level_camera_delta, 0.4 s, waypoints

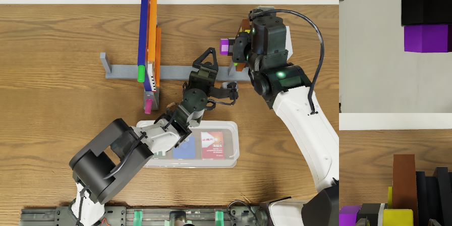R 210 635 431, 2 57 82, 100 0 -3, 34. L 114 692 399, 32 -1 95, 3 100 0, 69. Camera 890, 1 94 33, 100 -1 0

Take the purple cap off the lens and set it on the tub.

R499483472500499499503 L456495456486493485501
